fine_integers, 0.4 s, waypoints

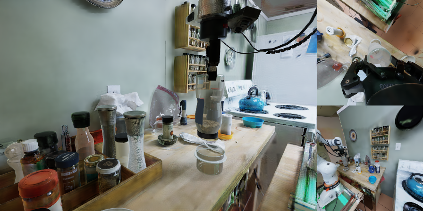R 308 261 286, -1 0 -100, -51 86 0, 82. Camera 79 723 301, 68 -70 -19, -72 -70 0
30783,26094,28595,8358,-30223,-2,8166

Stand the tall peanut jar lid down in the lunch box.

29138,26588,27031,8433,-30262,0,4121
